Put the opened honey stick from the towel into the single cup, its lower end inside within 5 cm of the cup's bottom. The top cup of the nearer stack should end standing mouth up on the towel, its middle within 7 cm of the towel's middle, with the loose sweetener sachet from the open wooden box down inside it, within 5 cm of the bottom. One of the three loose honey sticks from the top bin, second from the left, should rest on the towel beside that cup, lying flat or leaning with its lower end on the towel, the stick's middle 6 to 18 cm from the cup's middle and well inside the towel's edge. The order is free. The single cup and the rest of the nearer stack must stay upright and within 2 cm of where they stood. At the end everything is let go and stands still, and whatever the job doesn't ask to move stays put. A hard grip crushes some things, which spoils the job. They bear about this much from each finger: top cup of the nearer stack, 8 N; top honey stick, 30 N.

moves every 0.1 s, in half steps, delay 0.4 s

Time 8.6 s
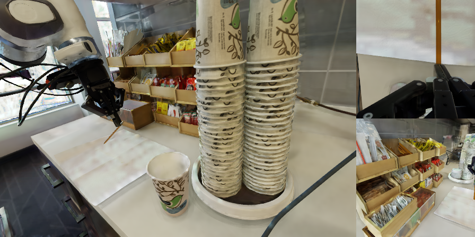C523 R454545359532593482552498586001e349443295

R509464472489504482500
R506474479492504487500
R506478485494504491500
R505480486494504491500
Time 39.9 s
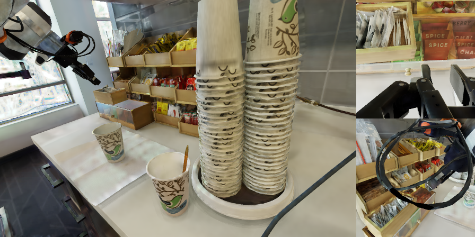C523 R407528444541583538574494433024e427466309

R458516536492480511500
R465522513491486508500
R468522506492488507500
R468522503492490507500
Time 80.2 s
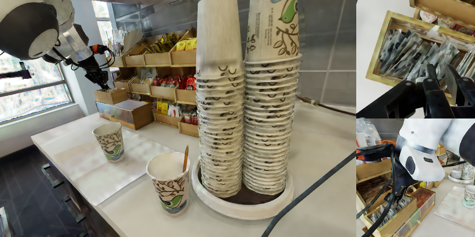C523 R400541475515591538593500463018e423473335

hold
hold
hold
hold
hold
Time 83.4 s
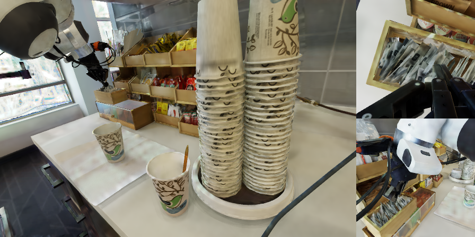C523 R402538476515591539592501462003e422473335

hold
hold
hold
R497508498
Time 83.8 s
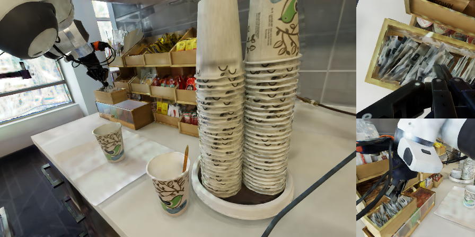C523 R402537476515591538593500463003e422473335

R496512499
R494516498
R494520501
R498516503
R499514504
R501510506503502500515
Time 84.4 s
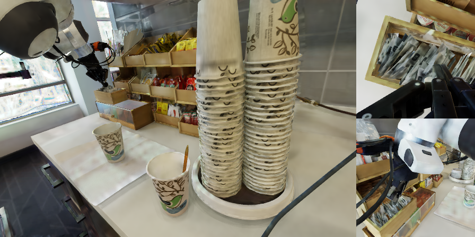C523 R401538475515592537593500463003e422473335

R501510506503502500515
R501508506503502500511
R502508507
R502506507
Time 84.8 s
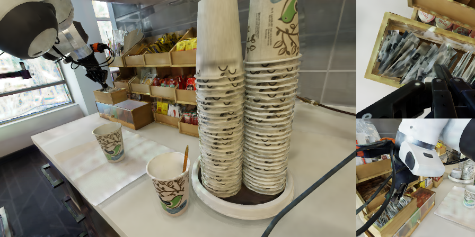C523 R401539475515592537593500463005e422473335

R501504508
R498502509
R497500508
R496500505
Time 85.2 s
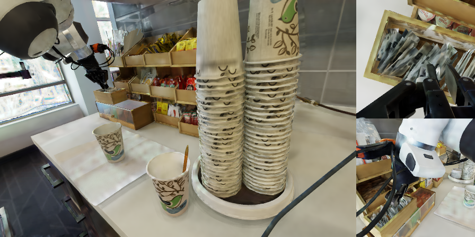C523 R401540474515592536593499463018e422473335

R498500503
hold
hold
hold
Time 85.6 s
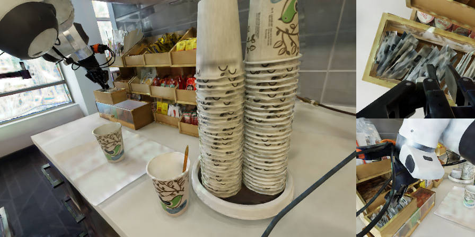C523 R401540475515591537593500463018e422473335

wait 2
R502500497502500507500
R503502492503500512500
R504502491503500512500
R501504488502500511500
R497502488501500508486
R491498488500500507486
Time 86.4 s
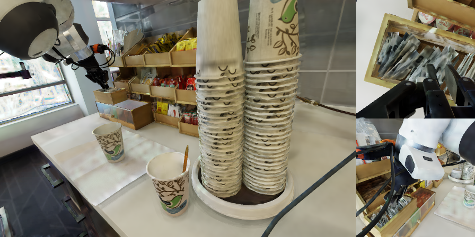C523 R401540475515591538593500463018e423473335

R490496490498498506490
R491496488
R494498488
R497500490
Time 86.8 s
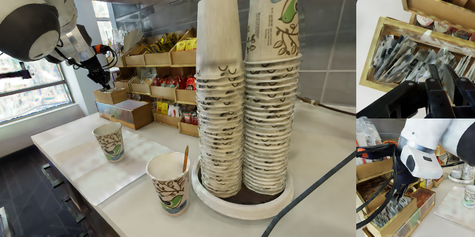C523 R402541476513591540592503462009e424474334

R499500492
R499502494
hold
hold
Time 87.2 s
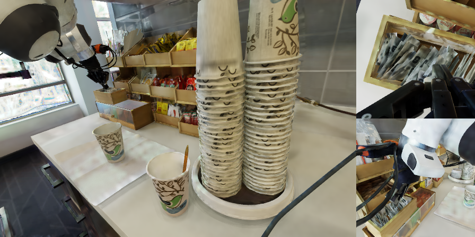C523 R401540475511591540592505462004e424474333

hold
hold
hold
hold
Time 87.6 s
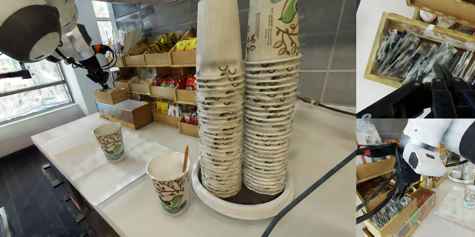C523 R401541474510591539592506462004e425474333

hold
R500498503
R500498503
R500498503
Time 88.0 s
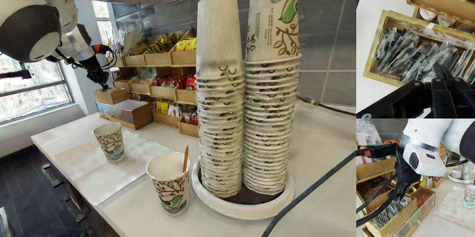C523 R401541474510592539593505463004e425474333

R500498503
R500498503
R500498503
R500498503
R500498503
R502492504
R505488504
R508482503
R509478502
R507482500
R507488500
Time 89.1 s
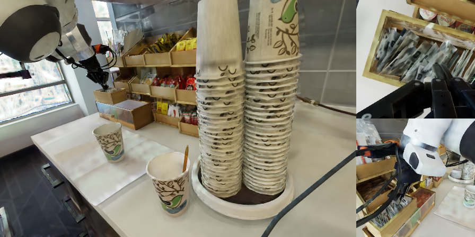C523 R401541474510592539593505463004e425474333

R507494498
R507496498
R507496498
R507496498
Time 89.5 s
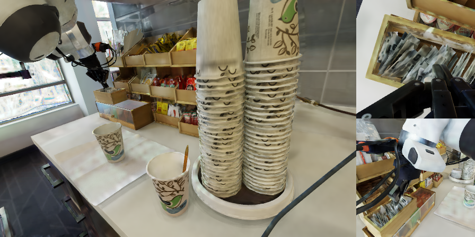C523 R401538474510591539593506463004e425474333

R506496499
R504496498
hold
hold
hold
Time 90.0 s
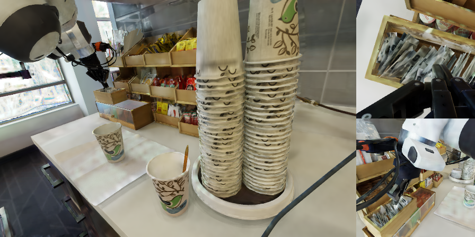C523 R402538474510592539593506463004e425474333

hold
R501500498501502498514
R501500498501502498513
R501500498501502498509
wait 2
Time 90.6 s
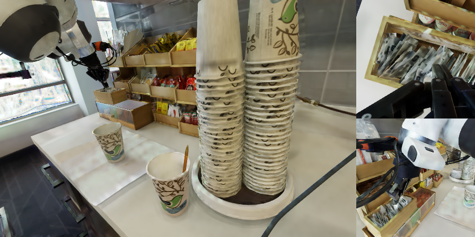C523 R402538474510592539593506463006e425474333

hold
hold
R501504498
R501504498
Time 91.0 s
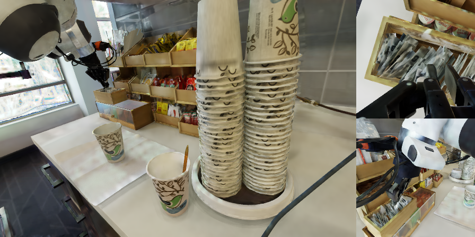C523 R402537474510592539593505463017e425474333

R501504498
R499508502499500494500
R496512502497500490500
R496512505497500490500
R495514506495500486500
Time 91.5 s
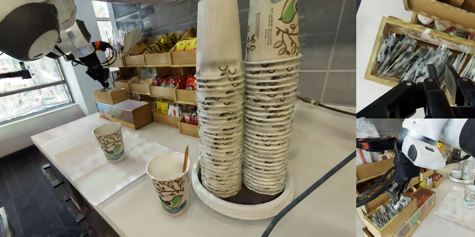C523 R402537474511592539592505462017e424473333

R496514509495500484500
R498510509496500485500
R500504510498500489500
R503500510498500493500
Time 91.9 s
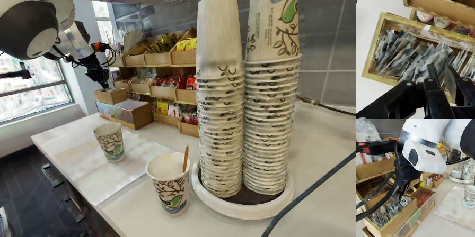C523 R402539474513592538593503462017e424473333

R504498508
R504500508
R501500508
R500498510
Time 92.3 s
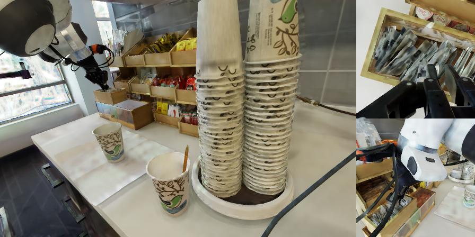C523 R401541474517591537593498462017e422472334

R500498510
R498498509
R499500504
hold
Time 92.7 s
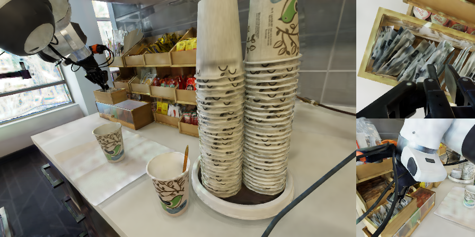C523 R401541473519592536593496462017e421471335

hold
hold
hold
hold
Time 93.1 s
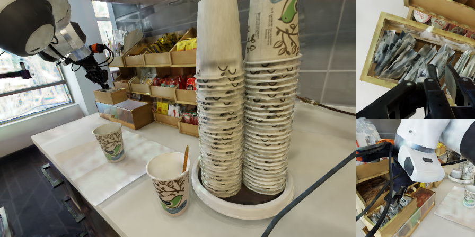C523 R401540475520591536592495462017e420472336

R497504500
R497506500
R497506500502498501487
R497506500502498501487
R497504500502500501491
R496504499
R496504499
R496504499
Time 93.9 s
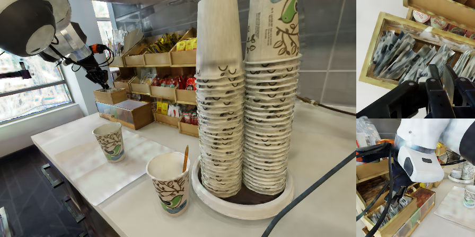C523 R402540475520591536592495462008e421472336

R496502499
R496502499
R496502499
R496502499
R497502498
R497502498
R497502498
R500502497
R500502497
R500502497
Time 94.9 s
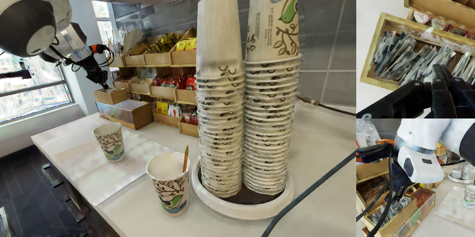C523 R401541475519591536592495462004e421472336

R500502497
R500502497
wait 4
R500498497
R501494498
R501490498
R504486498
R504482498
R507480498
R506480499
R506480499
R506482499
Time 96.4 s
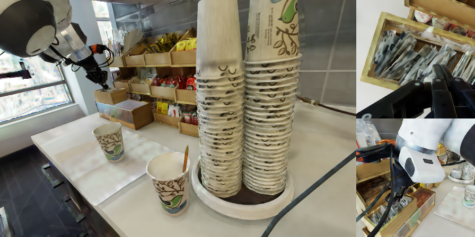C523 R401541475519591537592496462004e421472335

R506484499
R506484499
R506484499
R504484501
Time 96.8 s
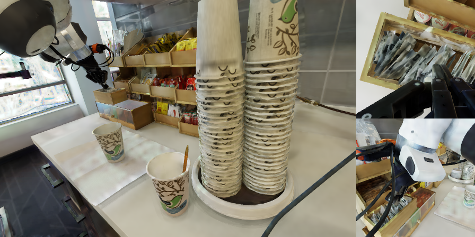C523 R401540474519591537592496462004e421472335

R504488501
R503490502
R505492504
R505494504
R503496502
hold
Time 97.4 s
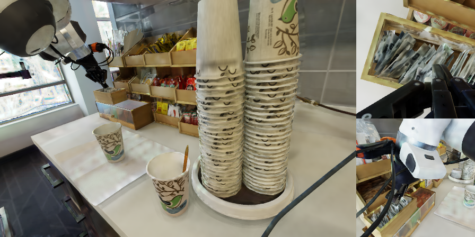C523 R401539474519591536592497462004e421472335

hold
hold
hold
hold
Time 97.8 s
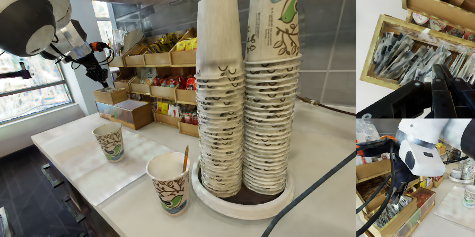C523 R402538474518591536592497462004e421472335

hold
hold
hold
hold
hold
